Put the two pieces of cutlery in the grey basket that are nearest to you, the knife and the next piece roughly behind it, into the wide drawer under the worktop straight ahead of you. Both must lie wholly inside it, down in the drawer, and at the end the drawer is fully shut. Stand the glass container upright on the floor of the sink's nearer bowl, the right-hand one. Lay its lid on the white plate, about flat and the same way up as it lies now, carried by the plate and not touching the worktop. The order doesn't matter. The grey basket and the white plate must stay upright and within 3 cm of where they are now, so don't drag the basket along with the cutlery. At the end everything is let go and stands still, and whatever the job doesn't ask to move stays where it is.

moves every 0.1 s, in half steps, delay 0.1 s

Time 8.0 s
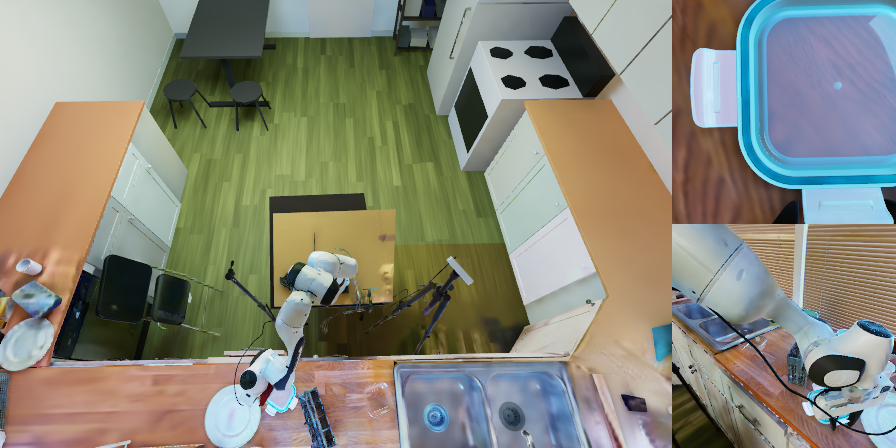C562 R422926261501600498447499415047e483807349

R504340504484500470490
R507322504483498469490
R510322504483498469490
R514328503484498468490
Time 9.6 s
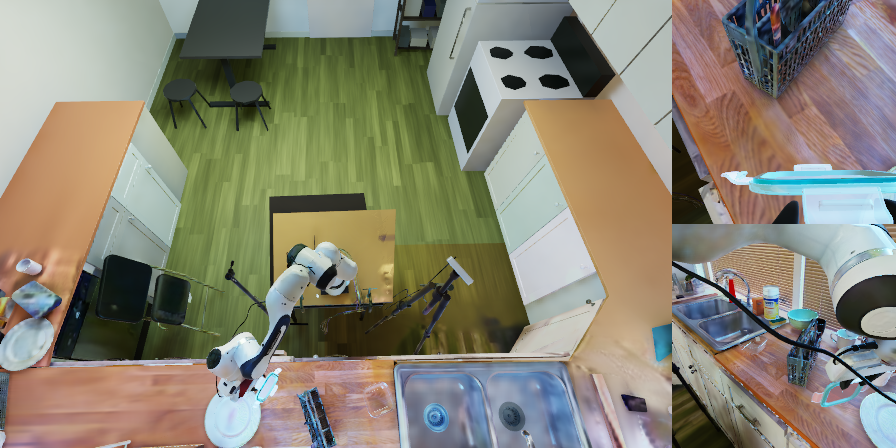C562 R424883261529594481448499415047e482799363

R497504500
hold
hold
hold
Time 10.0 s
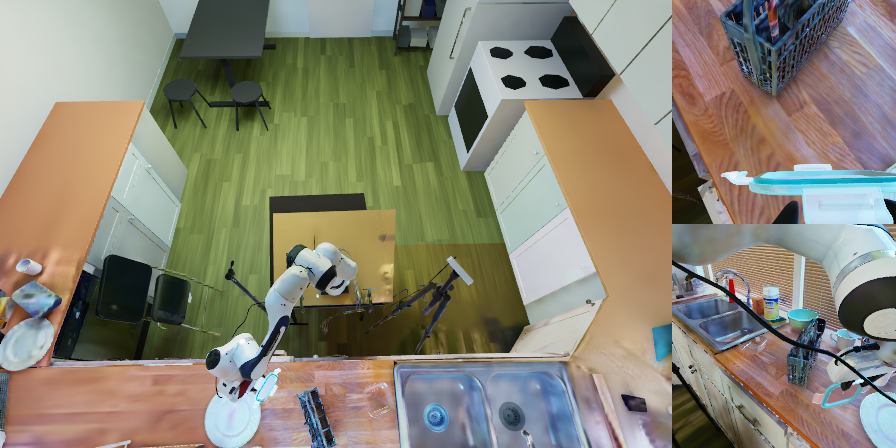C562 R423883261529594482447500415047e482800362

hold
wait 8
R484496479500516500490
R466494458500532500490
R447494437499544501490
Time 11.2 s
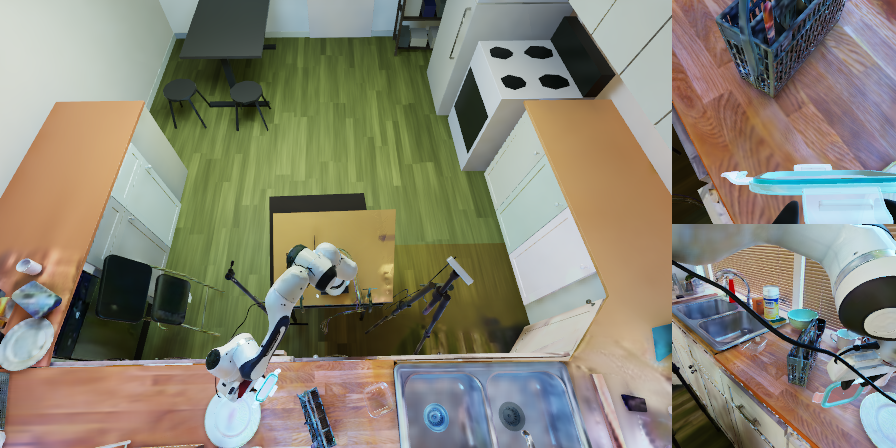C562 R423883260529594481444501417047e481800362

R434500421499550501490
R427506414499554501490
R424510411500554503490
R423510410500554503490
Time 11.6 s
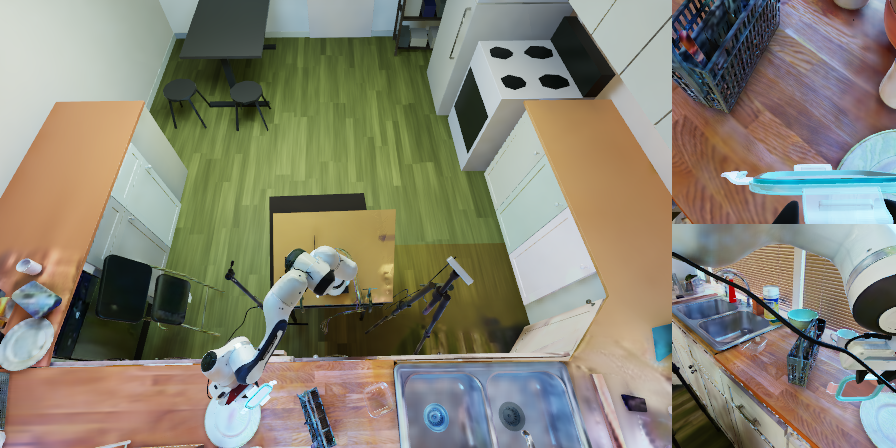C562 R417880253525594475428501431047e480802358

R424508409500554503490
R423506407500554503490
R422506409499554504490
R420512407499550504490
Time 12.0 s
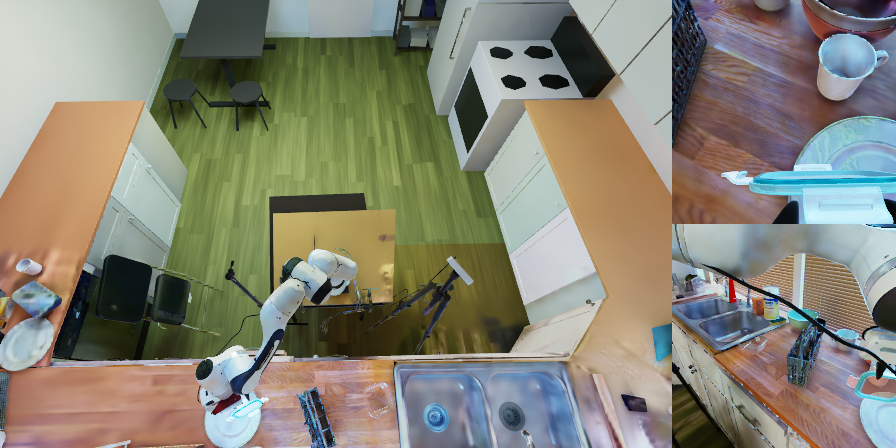C562 R408880243518594470412502453047e477807351

R420518407499546504490
R422534411499534504490
R423548416499524504490
R426566450506514506490
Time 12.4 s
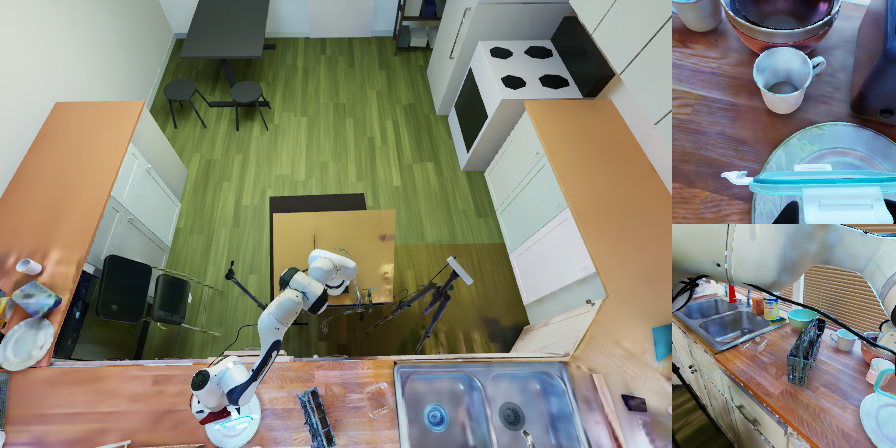C562 R399880232510594467403501475047e473815343

R428578482511508506490
R441578523517504506490
R452570551523502506490
R462564570525500505490
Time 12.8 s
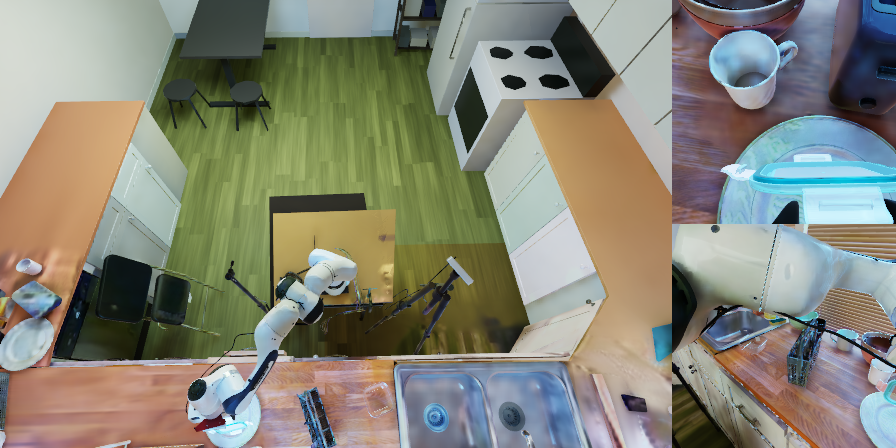C562 R391891228506596471402500481047e469824336

R469562577527500507490
R475570577530500507490
R481580576533500507490
R486590568533500507490
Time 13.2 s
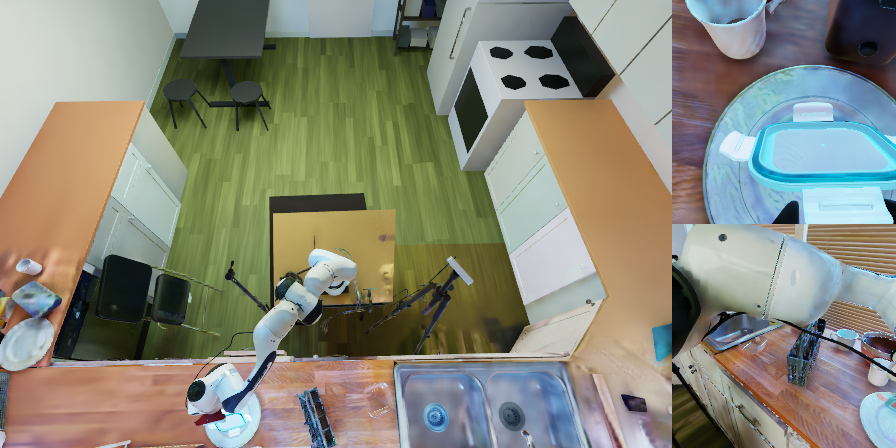C562 R387898237503599483402500481047e468826335

R489592559531500508490
R492572542523500506490
R493566533516500504490
R495558525511500503490
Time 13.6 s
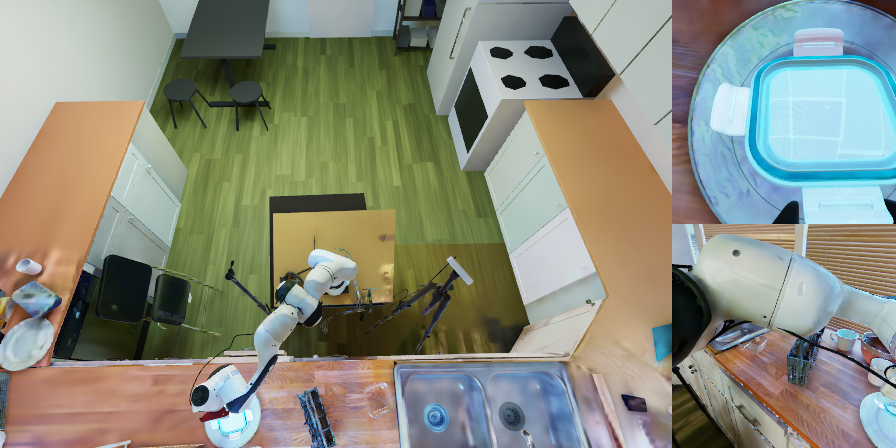C562 R386909244501600496402500481047e468828333

R492556526509500503490
R490544521507500504490
R489542517504500504490
R489538514503500506490
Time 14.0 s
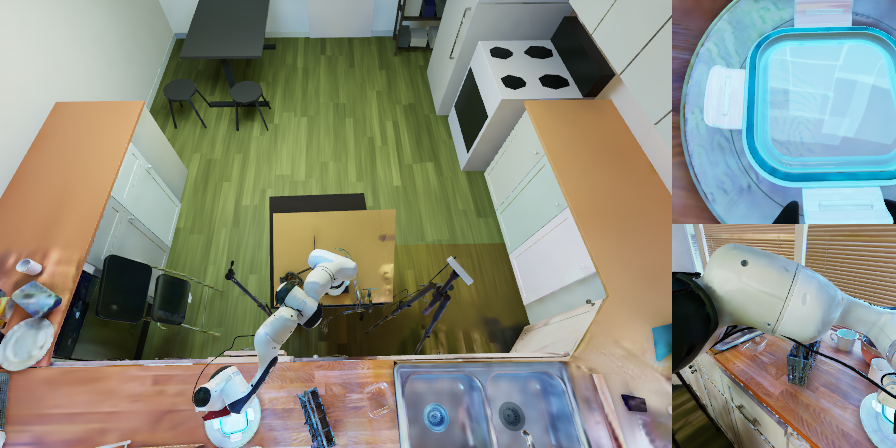C562 R386915247502600499402502482047e468830332

R489538514501500507490
R490538513500498506490
R490536513
R492536511
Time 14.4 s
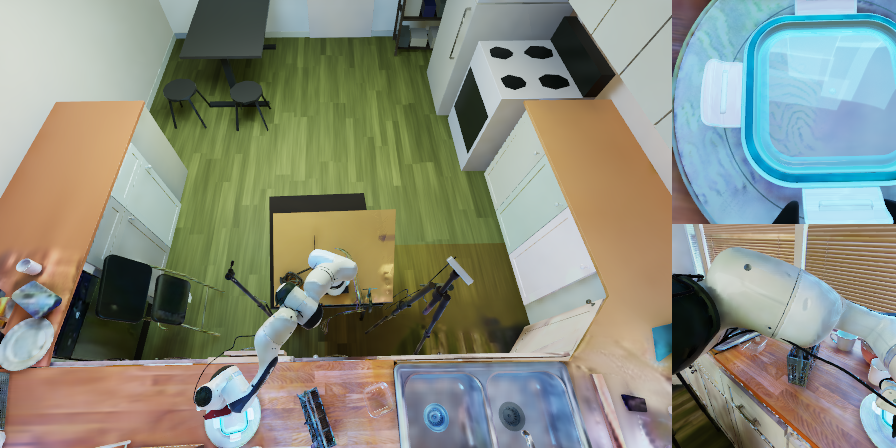C562 R385918247502600499402501482047e468830332

R492536511
R493530510
R494526509
R494520506
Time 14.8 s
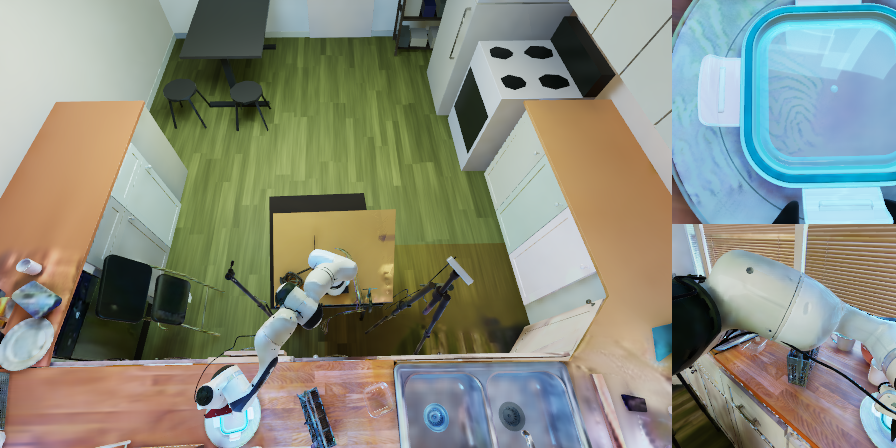C562 R385920248501600499402501483047e468830332

R494518506
R494518506
R494518506
R496516504
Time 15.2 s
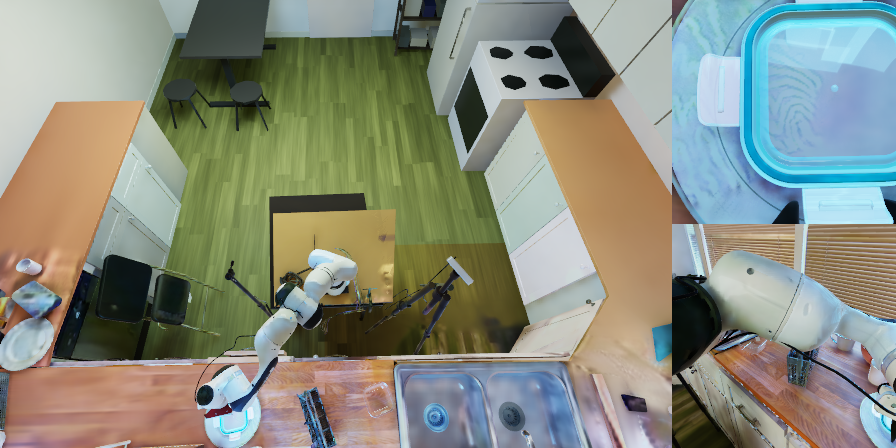C562 R385921248501600499401501483047e468830332

R497510506
R497504503
hold
hold
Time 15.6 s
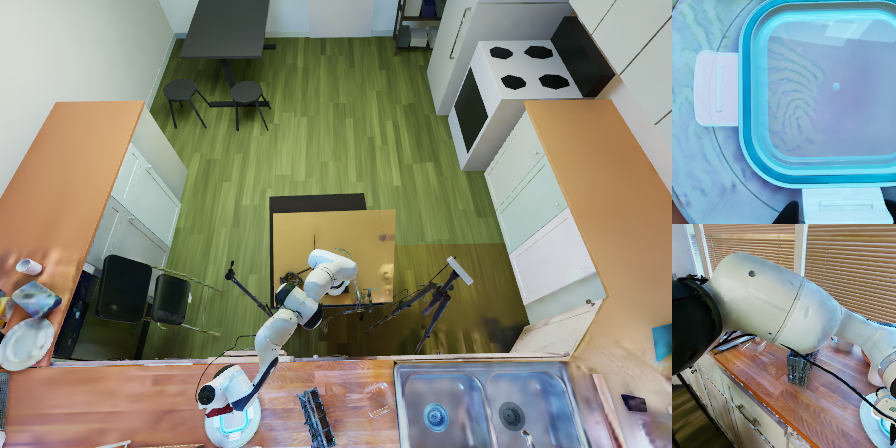C562 R385923249500600499402500481047e468830332

hold
R500498500500500500517
R500498500500502500517
R500498500500502500515
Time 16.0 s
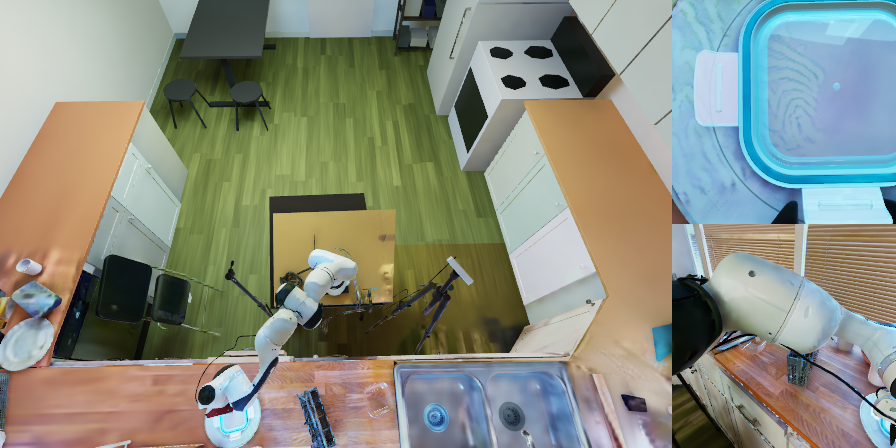C562 R384923249499600500402499481055e468830332

hold
hold
hold
hold
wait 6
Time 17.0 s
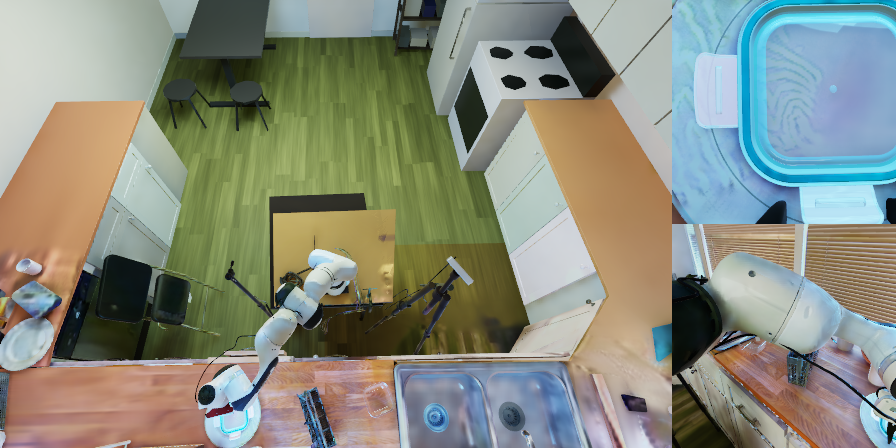C562 R384923249499600499402499481063e468830332

hold
hold
hold
hold
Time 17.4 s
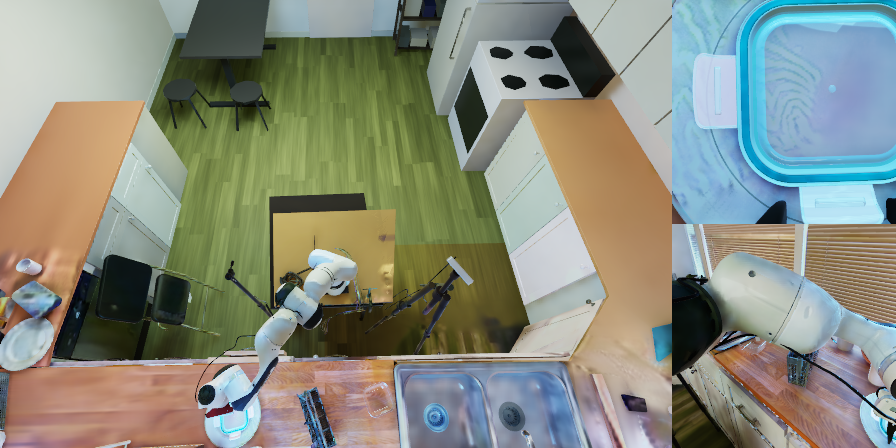C562 R384923249499600499402499482063e468830332

hold
R501458501
R501420501
R511388506500502500500
R520372508499506499500
R543390520499512499500
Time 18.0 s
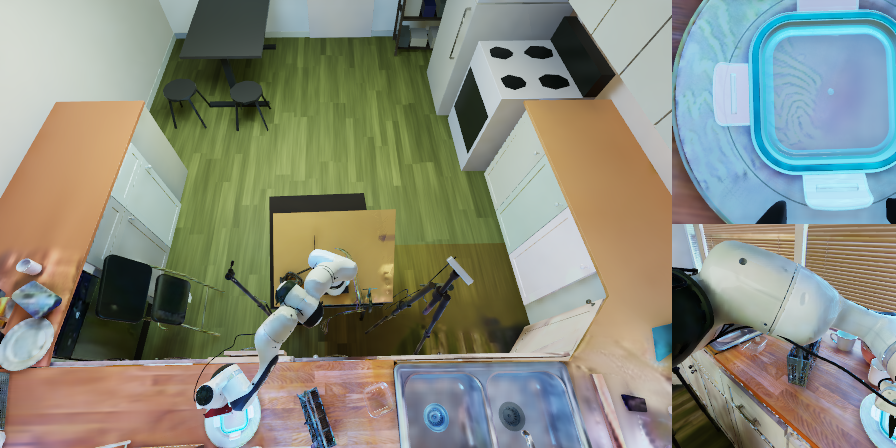C562 R385914249500600500402500482063e469827334

R562418528499516499500
R557456525499512499500
R569478532499514499500
R574486539499518499500
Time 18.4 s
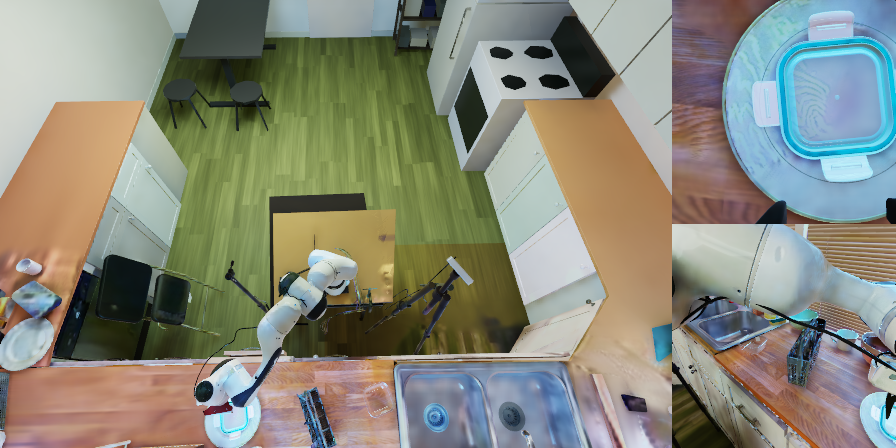C562 R392901252502600499401502488063e473818339

R579486545497522500492
R585482548496522501492
R589478549494522500495
R591476550492524500500
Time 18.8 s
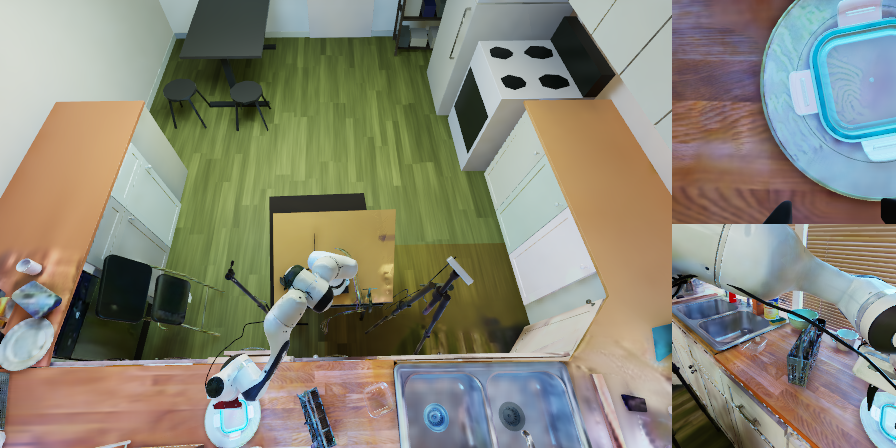C562 R404899257504600501400504498056e479810345

R591476550492524500491
R589476552492524500492
R588478550492524500500
R587478549492524500500
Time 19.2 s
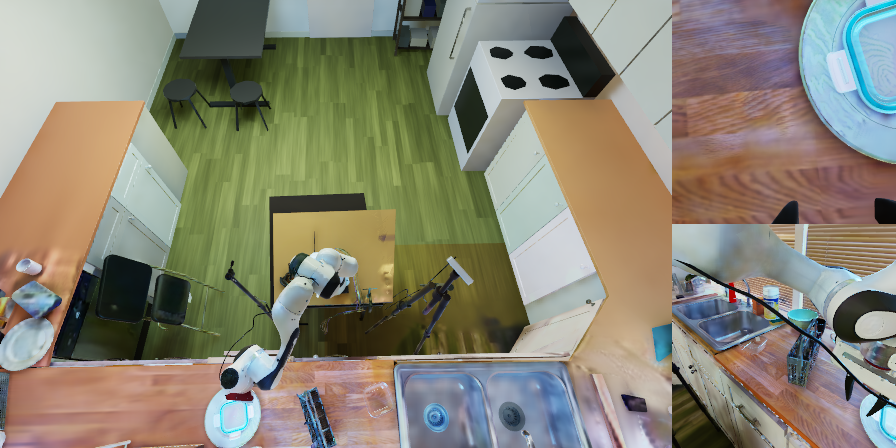C562 R416896262505600500400505508048e485802355

R585478548490526499500
R585478545490526499500
R587478543490526499500
R588478539489526500500
